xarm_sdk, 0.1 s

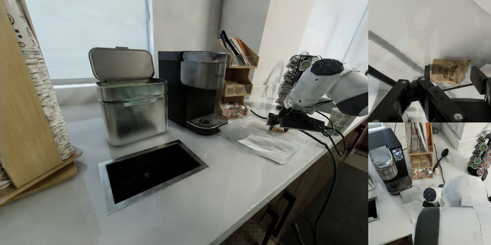R 523 -235 11, 35 -41 -84, 76 65 0, 61. Camera 265 495 316, 74 -52 -42, -56 -83 4
arm.set_servo_cartesian([523.4, -235.3, 10.6, -179.8, 32.4, 130.6])
arm.set_gripper_position(590)

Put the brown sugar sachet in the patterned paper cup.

arm.set_servo_cartesian([520.2, -232.8, 5.8, -179.6, 31.7, 130.8])
arm.set_gripper_position(563)
